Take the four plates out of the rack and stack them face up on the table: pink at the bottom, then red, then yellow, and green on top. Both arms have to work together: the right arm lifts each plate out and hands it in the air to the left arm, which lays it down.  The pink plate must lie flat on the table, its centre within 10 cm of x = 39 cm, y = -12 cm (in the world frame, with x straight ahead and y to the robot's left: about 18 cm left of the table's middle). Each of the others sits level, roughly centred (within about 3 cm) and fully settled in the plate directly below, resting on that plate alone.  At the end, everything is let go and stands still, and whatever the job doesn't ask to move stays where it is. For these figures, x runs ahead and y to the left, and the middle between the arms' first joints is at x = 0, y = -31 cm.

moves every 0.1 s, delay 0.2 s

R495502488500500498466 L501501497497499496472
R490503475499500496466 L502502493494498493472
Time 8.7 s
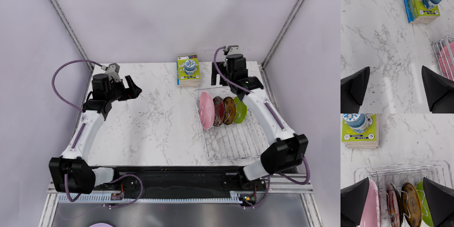C560 R553672400506558581600494497084 L450678386541547578587455482084

R486504463499501494476 L504503490490498489480
R483496455501502493500 L506503487488498486500
R487491455502504493500 L506502486487498485500
R491494456502506493500 L507500486487498484500
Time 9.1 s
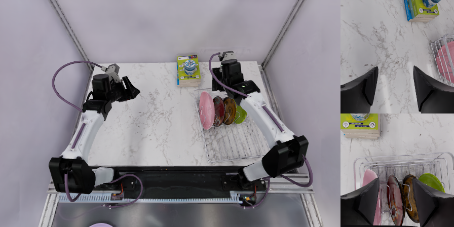C560 R549676394507561579599489500051 L451679385541549577586450486057

R493499457501507492500 L508499485487498483500
R494505456500507491500 L508497486488498483500
R493508457500507490500 L508497485487497482500
R493510459500508490500 L509497484487497482500
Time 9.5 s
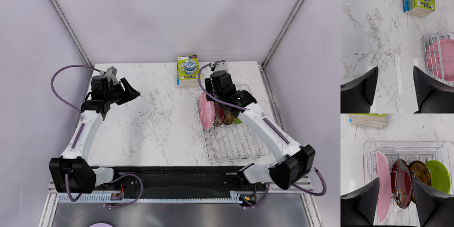C560 R541675380509560580598482502051 L451680382545553572579439495057

R495511463500509491500 L509497484487498482500
R496514466501509491500 L509498482485498480500
R498516471501509491500 L509499480485497480500
R501514479501509491500 L508499482487498483500
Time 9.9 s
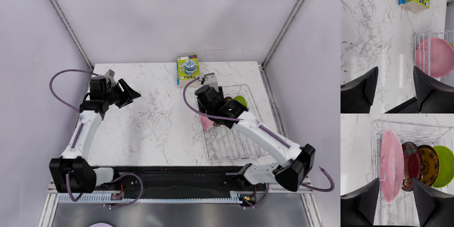C560 R535679368514560579597474503051 L452680379550554567569428506057

R506509489502508493500 L510500480486498482500
R510503497502507495500 L510497479485498480500
R510498499503506497500 L511497477483497477500
R508497500503505498500 L511497476482497477500
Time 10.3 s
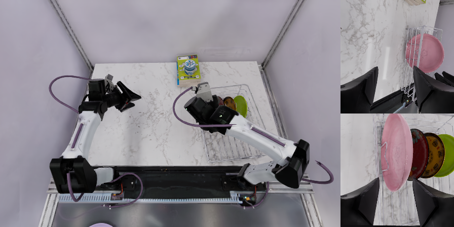C560 R532684361520560577595468501051 L453681376556555562557420519057

R508497500503504498500 L510496480486498481500
R507497500503504497500 L509495482488499483500
R506497500502503497500 L508494484490499484500
R504498499502502498500 L508494484490499484500
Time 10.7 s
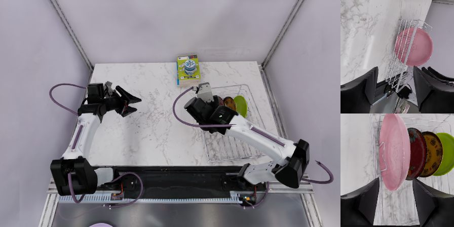C560 R533684361522560577595468498051 L454683372563553557542415534057

R502499499 L507494485491499486500
L507493486491499486500
L507493486491499486500
L506494487492500488500
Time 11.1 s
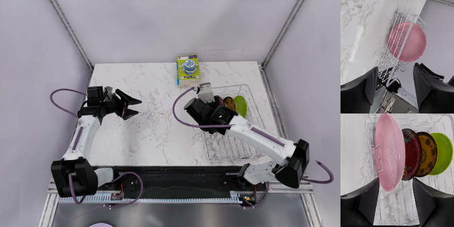C560 R534683361525557578594466495051 L455683370567551554531415543057

L505494490495500491500
L504493493498501494500
L503493493499501495500
L503493494500501496500
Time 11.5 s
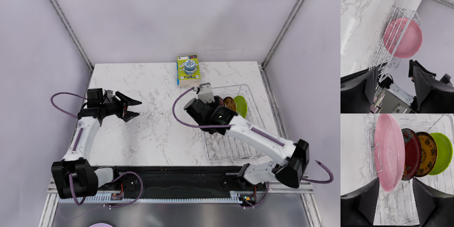C560 R535683361525557578594466495051 L455683368570549552523416549057

L503493494500502496500
L502494496500501497500
L501497497
hold
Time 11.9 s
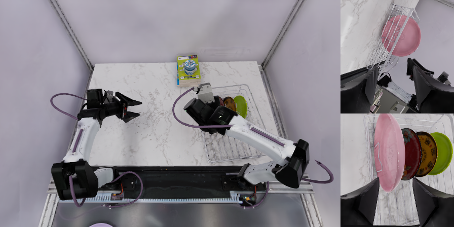C560 R535683361525557578594465495051 L456682367571548551521415549057

hold
hold
hold
hold
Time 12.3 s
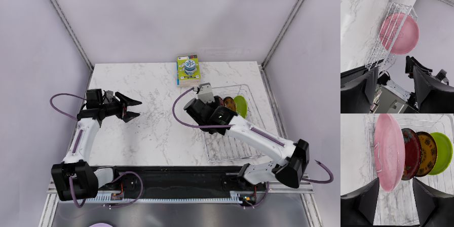C560 R535683361525557578594466495051 L456681367572547551520415549057

R501506505
R503513510
R505523517499500501500
R507528524
R507529529500500503500
R504530531501499504500
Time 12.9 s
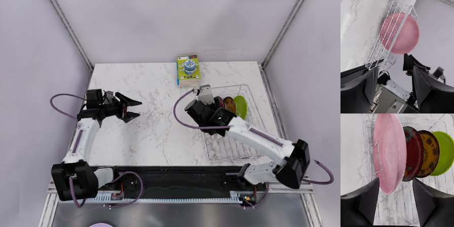C560 R536688363526558577593464495051 L456682367572547551520415549057

R500525531501498504500
R498523531501497504500
R496518528501497503500
R496515524500497502500
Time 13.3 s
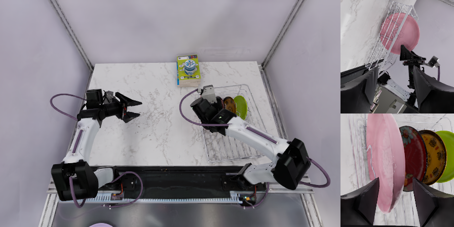C560 R540697369527558577594465493051 L456682367572547551520415549057

R495509517500497502500
R495506512
R497505508
R498505506
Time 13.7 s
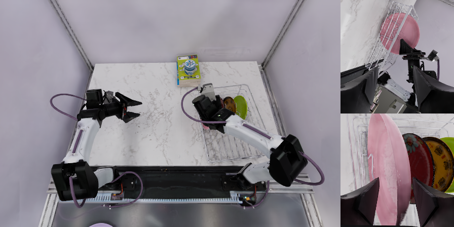C560 R540700374525558578594467494051 L456682367572547551520415549057

R499506506
R500506505
R500505505
R499504503
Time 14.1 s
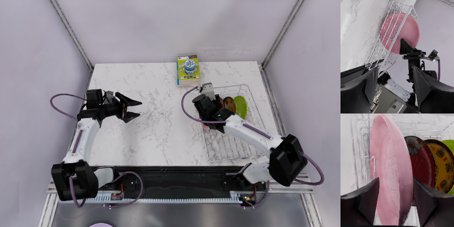C560 R539701375524558578595468495051 L456682367572547551520415549057

R499501501500500500460
R499500500500500500460
R500499500500500500462
R500502499499500500485
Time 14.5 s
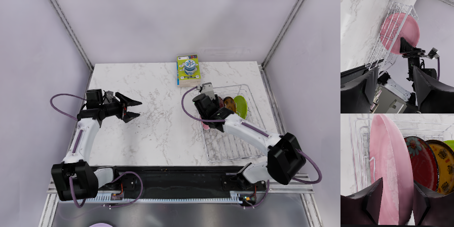C560 R539701376523558578595468496027 L456682367572547551520415549057

R500502499499500500485
R500502499499500500485
R500502499
R500502499
R500502499
R500502499
R501496499
R502490499
R504478500
R506466500
R508450500
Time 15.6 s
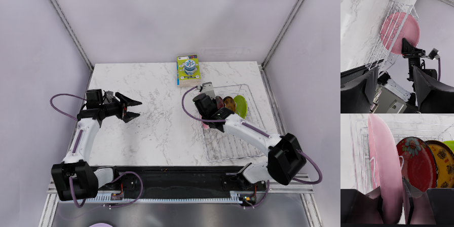C560 R539701376523558578595468496016 L456682367572547551520415549057

R509437503503501500490
R511427504505501501490
R513423504506501501490
R514429502505501500490
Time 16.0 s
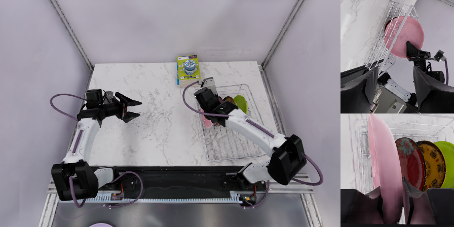C560 R541693376523562575594467498016 L456682367572547551520415549057

R514436500505501500490
R510455499504501499490
R507472499503501499490
R505482499503501499490
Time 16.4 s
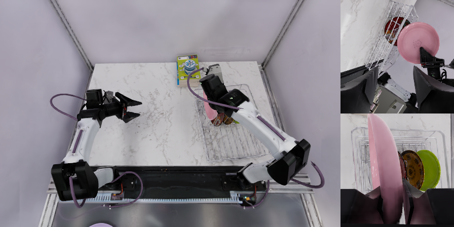C560 R543676377523561576595468497016 L456682367572547551520415549057

R504483501504501500490
R495480504506501506490
R486479506506501512490
R474482507505501519490
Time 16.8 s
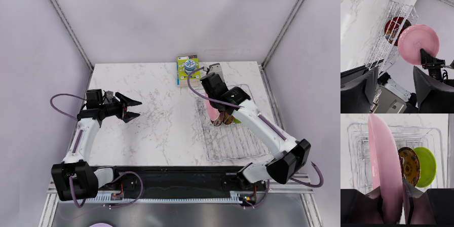C560 R544676376524563574594466498016 L456682367572547551520415549057

R464487507504501524490
R456492507502501528490
R452493507502501531490
R446490508503501534490
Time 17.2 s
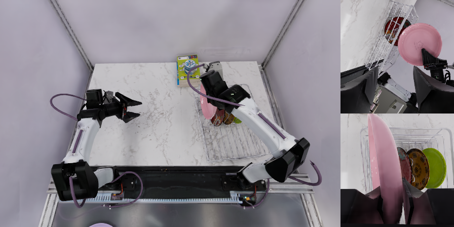C560 R539675377517566573597477498016 L456682367572547551520415549057

R437489508504500538490
R426490509503498542490
R419491509503497544490
R421494507502497542490
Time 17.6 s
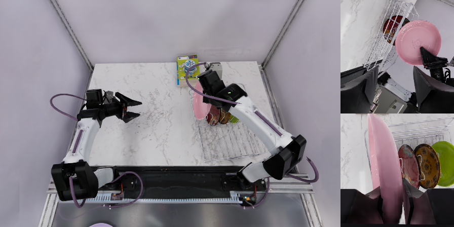C560 R533677378508570571600495493016 L456682367572547551520415549057

R433494507502499537490
R450491506503500529490
R455488507504500526490
R459486506504500524490
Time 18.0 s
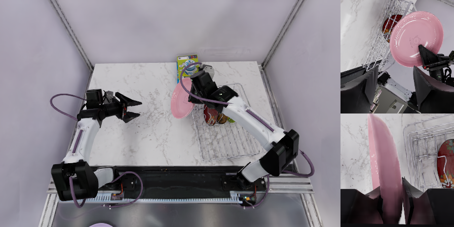C560 R515680379484571568596526494016 L456682367572547551520415549057

R461486506505500523490
R463486505504500521490
R470485504505500517490
R473483504505500516490
